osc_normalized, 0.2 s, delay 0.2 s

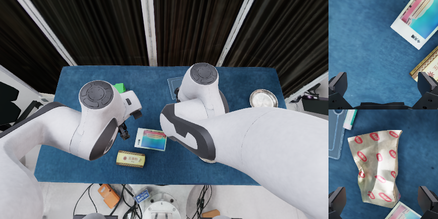R 473 -97 137, 10 5 -99, -88 -46 -11, 85. L 396 152 183, 12 8 -99, -85 -50 -14, 85. Camera 185 -20 861, 37 0 -93, 2 -100 0

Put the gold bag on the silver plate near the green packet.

[0.004, 0.003, -0.001, 0.001, 0.000, -0.005, -0.99, -0.014, 0.041, 0.001, 0.000, 0.000, 0.000, -1.00]
